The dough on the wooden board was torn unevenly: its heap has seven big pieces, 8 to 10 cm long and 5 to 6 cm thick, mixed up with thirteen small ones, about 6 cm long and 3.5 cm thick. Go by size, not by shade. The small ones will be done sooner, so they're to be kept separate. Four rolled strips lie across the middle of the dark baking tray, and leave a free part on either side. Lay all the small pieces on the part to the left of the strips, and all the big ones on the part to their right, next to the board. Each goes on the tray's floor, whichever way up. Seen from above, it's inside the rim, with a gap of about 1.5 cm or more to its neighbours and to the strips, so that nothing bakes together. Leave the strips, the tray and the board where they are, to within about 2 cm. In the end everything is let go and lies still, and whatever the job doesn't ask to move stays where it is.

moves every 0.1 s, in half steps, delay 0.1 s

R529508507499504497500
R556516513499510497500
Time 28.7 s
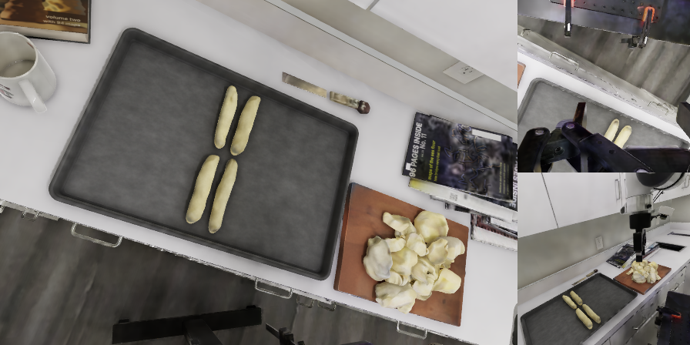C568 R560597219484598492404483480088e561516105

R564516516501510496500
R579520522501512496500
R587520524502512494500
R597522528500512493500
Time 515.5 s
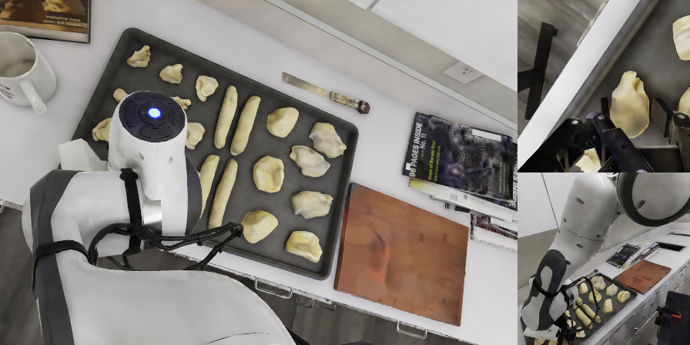C568 R489677280490599488469508595046e521535202

hold
hold
hold
hold
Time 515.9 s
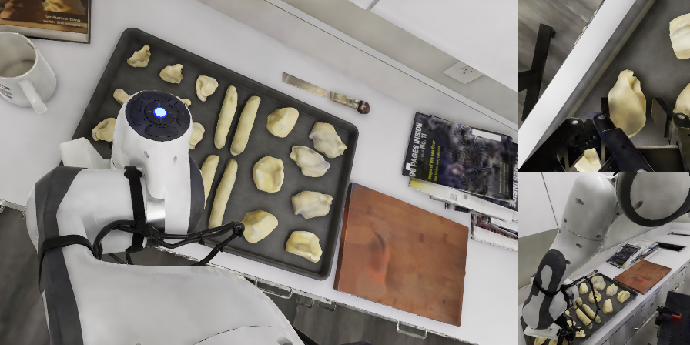C568 R489678280489599488468508594046e521535202

hold
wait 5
R502486501
R503472502
R507442504501498498500
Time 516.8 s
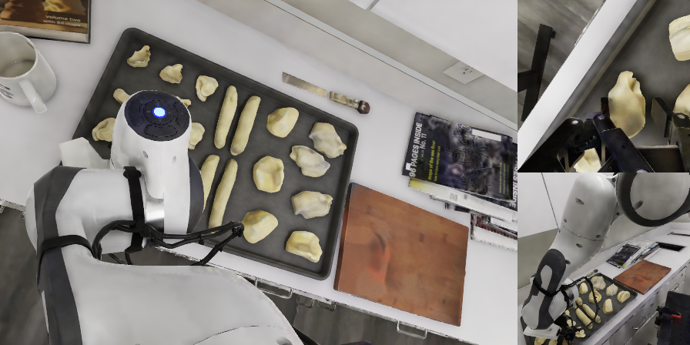C568 R489677281489599488467508594046e522534202

R511414502
R512390493508484496500
R513376480513470492500
R510382463518460488540
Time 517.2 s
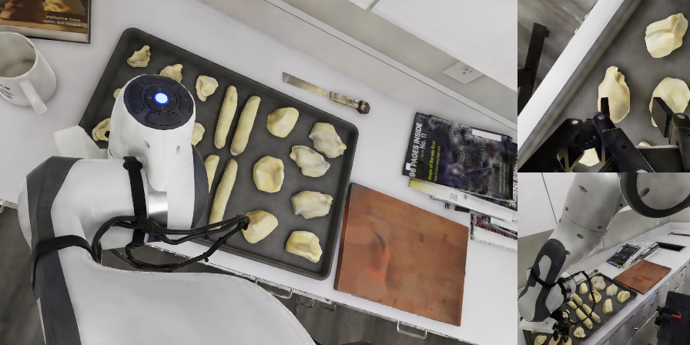C568 R488666285489599493462502593046e524530198

R509394446517456485540
R510408442520454484539
R512418446521452483529
R514426447522452481520
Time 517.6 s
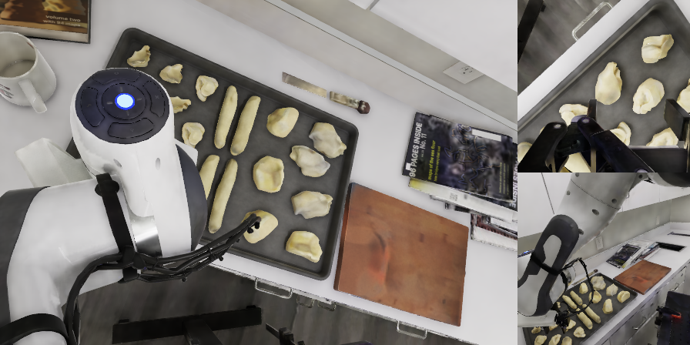C568 R486652282496600502442496582078e526521189

R514430450522452481510
R513434451521454483500
R512438453518456483500
R515456462513470487500
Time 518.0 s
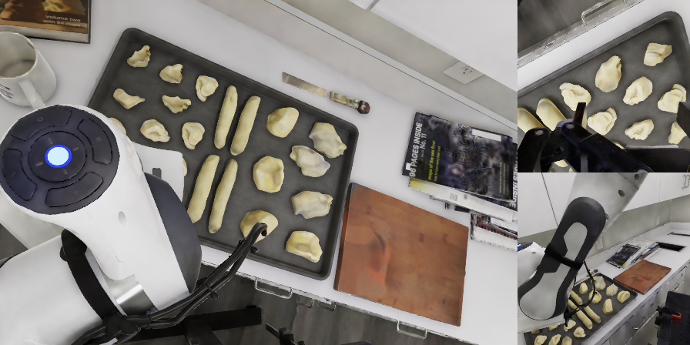C568 R485643278503599513425494565088e529516181

R517472471507482493500
R517486478505490496500
R518494483502494497500
R517496485
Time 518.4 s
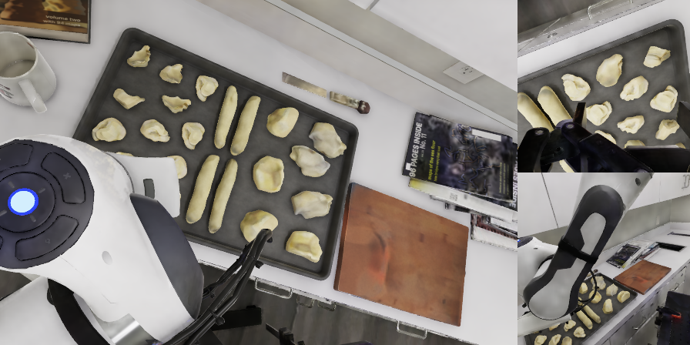C568 R485640276504599515420494560088e531513177

R516494487
R512492486
R507492490
R503494492
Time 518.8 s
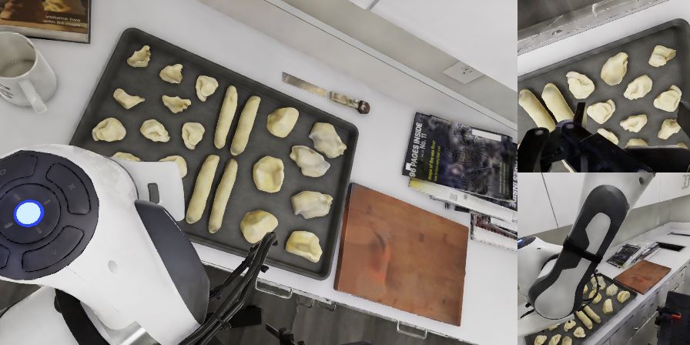C568 R487640274505599516419495559088e532513176

hold
hold
hold
R499502504
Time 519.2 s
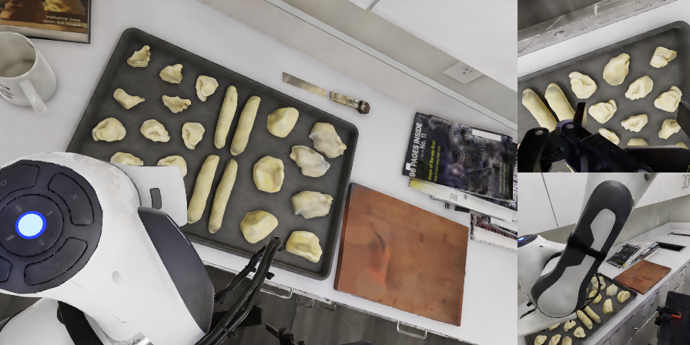C568 R487639273505599516419495558088e533512175

R499502504
R499502504
R499502504
R498502503
R498502503
R498502503
R498502503
R498502503
R498502503
R498502503
R498502503
R498502503
R498502503
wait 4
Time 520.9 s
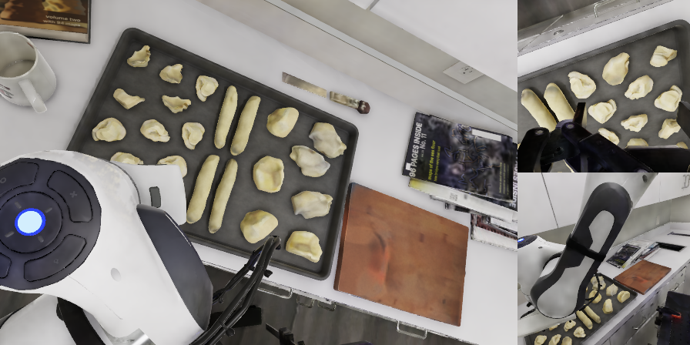C568 R487639274505599516419495559088e532512176

hold
hold
hold
hold
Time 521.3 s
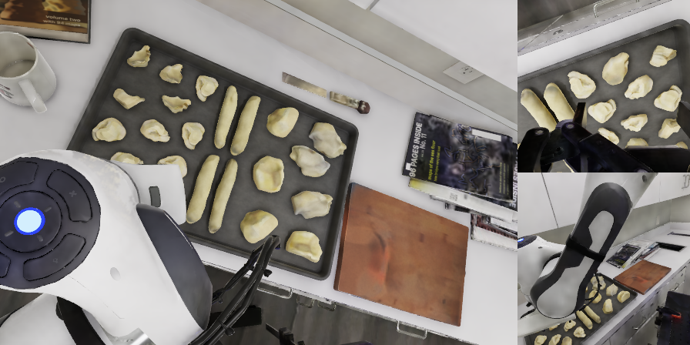C568 R487639274505599516419495559088e532512176

hold
hold
hold
hold
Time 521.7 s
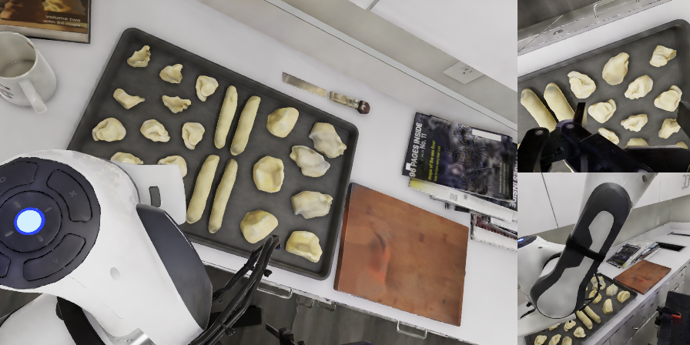C568 R487639274505599516419495559088e532512176

hold
hold
hold
hold
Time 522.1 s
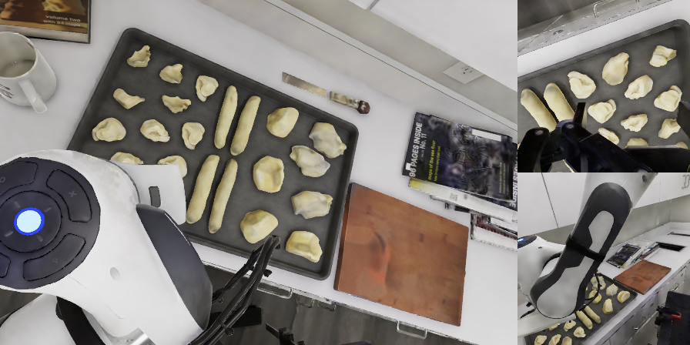C568 R487639274505599516419495559088e532512176

done
